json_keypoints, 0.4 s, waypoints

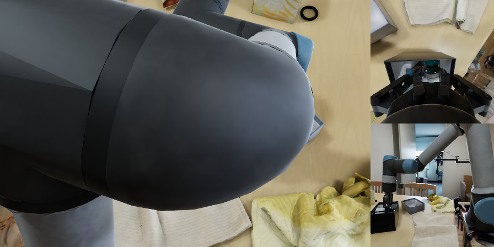R 519 108 94, 0 21 -98, -38 91 19, 47. Camera -13 -2 796, 50 9 -86, 20 -98 1
{"arm": {"points": [518.7, 83.3, 210.9, 531.6, 78.0, 87.1, 506.5, 138.6, 99.9]}}

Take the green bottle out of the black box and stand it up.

{"arm": {"points": [519.6, 81.9, 277.6, 526.1, 94.8, 157.8, 516.0, 119.1, 162.8]}}
